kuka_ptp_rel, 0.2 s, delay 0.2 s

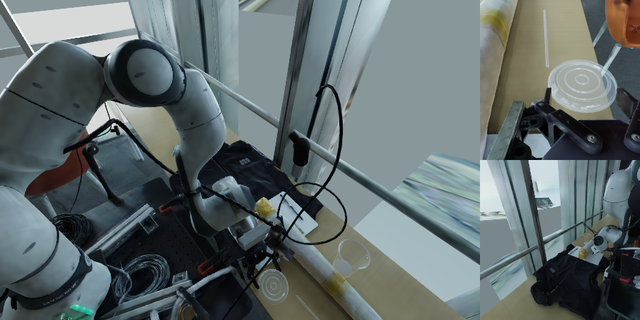R joints 21 55 -30 -123 -72 150 -16, 430 -235 45, -4 -79 -61, -100 3 3, 85. Camera 210 -383 804, 43 58 -69, 81 -59 0

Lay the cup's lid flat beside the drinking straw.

PTP_REL {A1 -0.08, A2 0.87, A3 0.10, A4 0.56, A5 -0.15, A6 0.29, A7 0.66}
GRIP(74.4)
